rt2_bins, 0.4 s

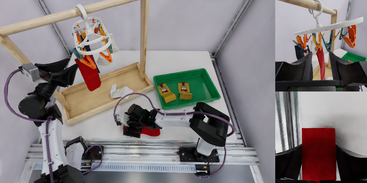R 133 61 20, -1 62 -78, 100 2 0, 73. L 261 281 434, 75 -50 43, -56 -83 1, 43. Camera -121 8 864, 51 2 -86, 2 -100 -1

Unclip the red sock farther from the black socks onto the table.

0 128 128 127 127 128 128 57 128 128 128 128 128 128 128
